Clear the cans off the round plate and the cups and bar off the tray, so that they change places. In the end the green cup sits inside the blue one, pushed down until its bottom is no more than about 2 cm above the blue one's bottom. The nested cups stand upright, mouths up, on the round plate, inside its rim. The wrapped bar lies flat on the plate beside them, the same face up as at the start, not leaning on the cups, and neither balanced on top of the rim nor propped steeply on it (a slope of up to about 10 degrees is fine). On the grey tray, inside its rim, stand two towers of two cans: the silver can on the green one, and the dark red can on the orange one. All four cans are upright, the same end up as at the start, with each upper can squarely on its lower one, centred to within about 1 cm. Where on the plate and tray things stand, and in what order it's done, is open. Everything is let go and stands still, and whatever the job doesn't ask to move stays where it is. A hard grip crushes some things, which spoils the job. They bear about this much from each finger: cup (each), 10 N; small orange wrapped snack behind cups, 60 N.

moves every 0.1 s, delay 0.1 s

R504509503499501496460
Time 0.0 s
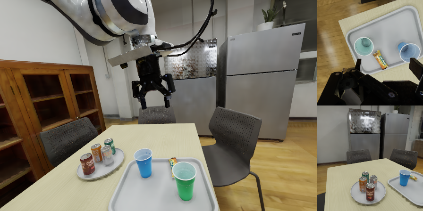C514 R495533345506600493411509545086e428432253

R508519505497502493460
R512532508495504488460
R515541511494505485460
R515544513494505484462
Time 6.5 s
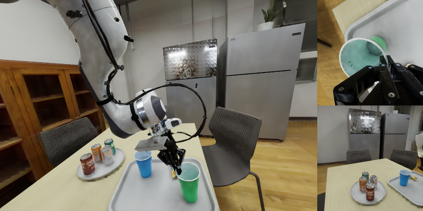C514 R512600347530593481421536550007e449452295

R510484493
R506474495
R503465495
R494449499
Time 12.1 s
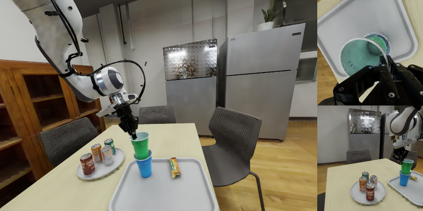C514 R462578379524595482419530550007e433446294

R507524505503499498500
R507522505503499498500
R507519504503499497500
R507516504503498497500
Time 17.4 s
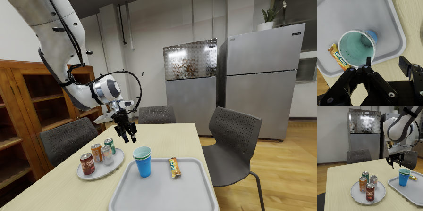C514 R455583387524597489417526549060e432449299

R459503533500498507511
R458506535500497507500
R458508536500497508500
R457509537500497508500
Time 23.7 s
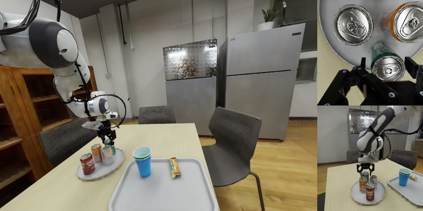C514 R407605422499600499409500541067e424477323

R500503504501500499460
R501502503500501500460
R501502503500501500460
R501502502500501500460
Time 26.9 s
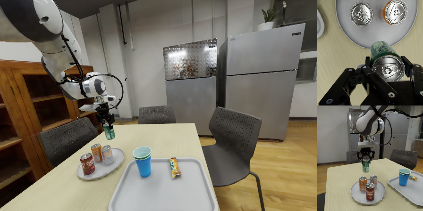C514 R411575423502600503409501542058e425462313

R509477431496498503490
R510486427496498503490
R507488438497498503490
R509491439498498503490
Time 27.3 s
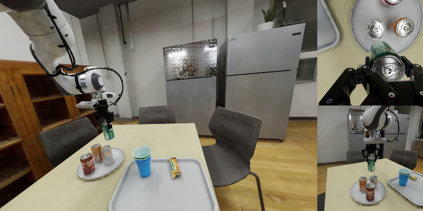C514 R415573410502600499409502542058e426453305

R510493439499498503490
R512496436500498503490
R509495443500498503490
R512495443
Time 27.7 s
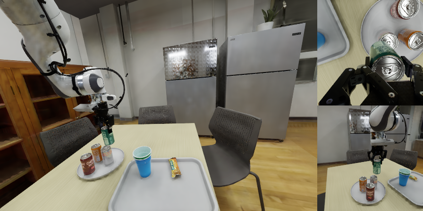C514 R419575400502600498409502542058e427449299

R515495443
R519497440
R516495447
R519496447
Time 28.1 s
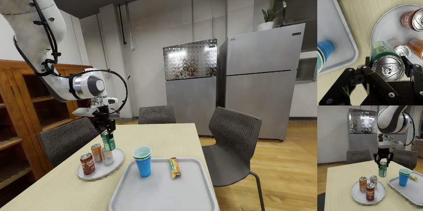C514 R425578388501600498409502542058e428444293

R522496448
R526498445
R522496451
R524497452
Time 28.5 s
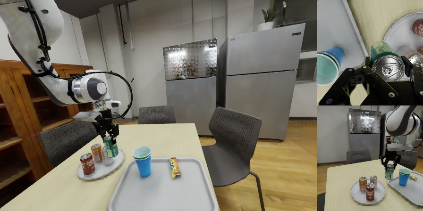C514 R433581379501600497409502542058e430442288

R526497453500499501490
R529499451
R524497457
R524500457
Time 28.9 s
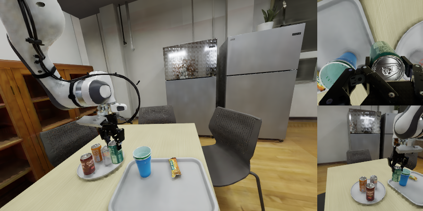C514 R442583371501600497409502542058e431441285

R525503457
R528506455
R522503460
R520509462
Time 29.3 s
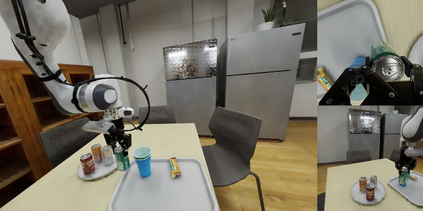C514 R451588363501600496409502542058e434440284

R518515464
R517520465
R514519469
R509520475
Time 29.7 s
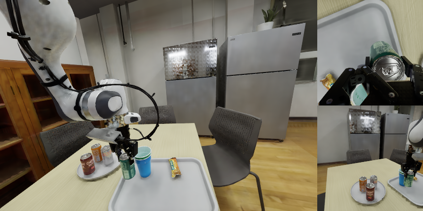C514 R457594357500600497409502542058e436441285

R504519481
R501518484
R499515485
R499510486
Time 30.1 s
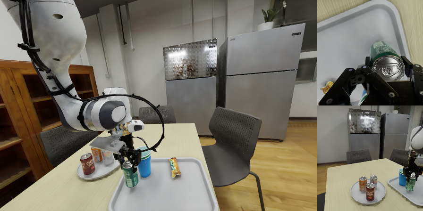C514 R459600355500600497409501542058e439444289

R499506488
R499503489
R499503490
R499503491
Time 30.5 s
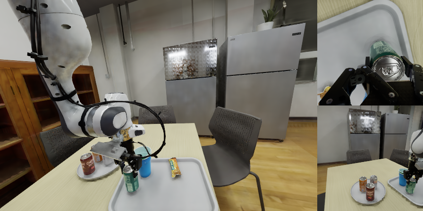C514 R459604354500600497409501542058e440446292

R499504491
R499502492
R499499492
R499499492
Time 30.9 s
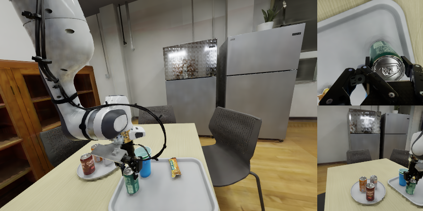C514 R459606354500600498409501541059e441447293

R498499492
R498499492
R498499492
R498499492
R498499491
R498499492
R498499492
R498499492
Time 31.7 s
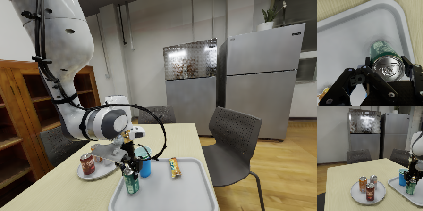C514 R459606354500600498409501541058e441447293

R498499492
R498499492
R498499492
R498499492
R498499494
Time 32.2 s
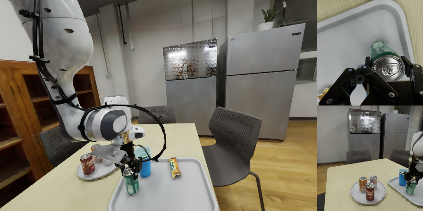C514 R459606353500600498409501541058e441447293

R499499496
R499499498
R500499499
hold
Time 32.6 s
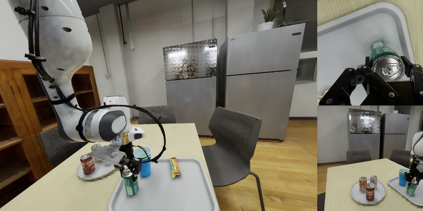C514 R459606351500600498409501541058e441446292

hold
hold
R500499501499500500517
R500498501499500500517
R500498501499500500517
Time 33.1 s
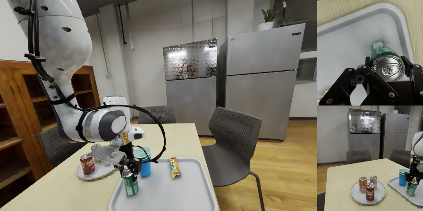C514 R458606351500600497409501541064e441446292

R501498503499500500512
R501498504
R501497505
R502497506
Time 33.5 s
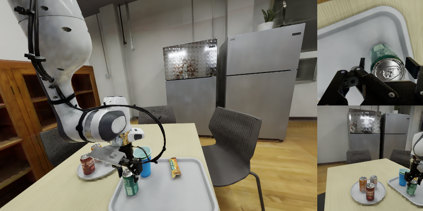C514 R458606350500600496409501541076e441446292

R501498505
R500499503
hold
hold
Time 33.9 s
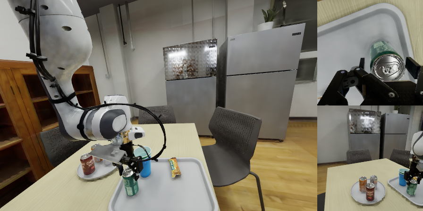C514 R459605352500600497409501541076e440446292

hold
R500489500
R500478501
R493465509501504500500
R485455516501508500500
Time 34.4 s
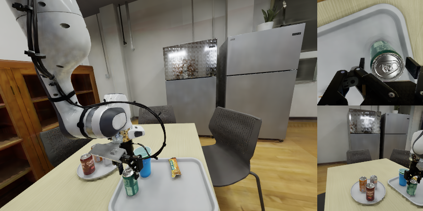C514 R459602352500600496409502541076e439444290

R474463525502512501500
R466475531502515501500
R462488534501517501500
R470498525500514501500
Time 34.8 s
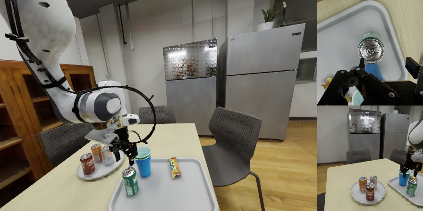C514 R452592360501600498413502550076e434441285

R471502527500515501500
R471505530500517502500
R468506536500519502500
R474507530500515502500
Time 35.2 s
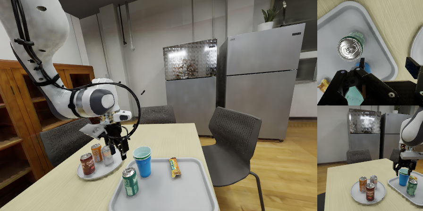C514 R444590367501600498421502561076e431442287

R472508531500515502500
R471508533500517502500
R467507537500519502500
R473508530500515502500
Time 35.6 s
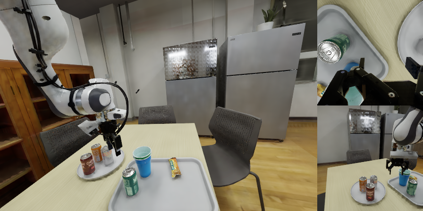C514 R437589375501600499428501570076e430443291

R472508531500515502500
R472508533499517501500
R469508537499519501500
R475508531499515501500
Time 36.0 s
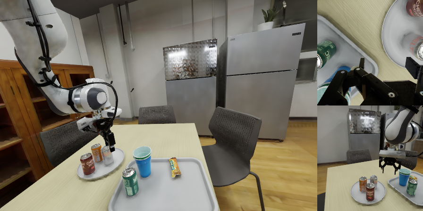C514 R428588383501600500438501579076e427446295

R475509531500515501500
R477510529500515501500
R478510528499515501500
R479510526499513502500
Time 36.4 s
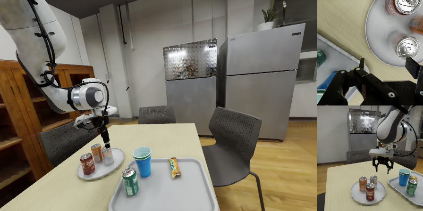C514 R420588392501600500450500586076e424449300

R483510523499511502500
R486510519499510502500
R489510516499509501500
R490510514499508501500
